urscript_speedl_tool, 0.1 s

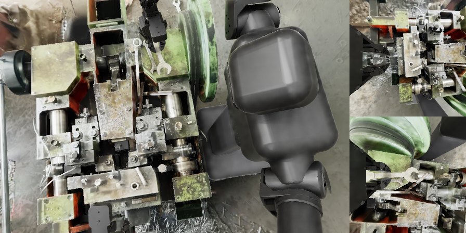R -71 824 489, 8 98 -20, -95 2 -31, 18. L -170 772 -154, -1 98 21, 100 0 7, 26. Camera 913, 0 97 24, 100 0 0

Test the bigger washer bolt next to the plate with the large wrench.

speedl(in_tool([-0.011, -0.014, 0.016, 0.03, 0.01, 0.02]), a=5) # right
rq_move(255) # right
speedl(in_tool([0.000, 0.000, 0.000, 0.00, 0.00, 0.00]), a=5) # left
rq_move(185) # left
